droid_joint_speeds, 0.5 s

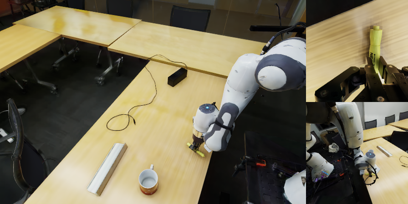R joints -28 49 0 -130 -11 178 12, 431 -200 16, 0 1 -100, 50 87 1, 15. Camera 488 425 976, 21 -68 -70, -96 -28 -2

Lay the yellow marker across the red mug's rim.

[-0.04, -0.27, 0.04, -0.15, 0.00, -0.12, -0.01, 1.00]
